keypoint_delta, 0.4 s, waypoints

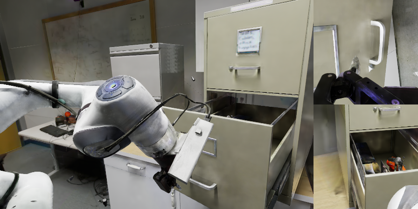R 64 316 474, 41 80 45, -55 60 -58, 83. Camera 591, -1 23 97, 100 6 0

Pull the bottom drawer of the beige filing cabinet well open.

done
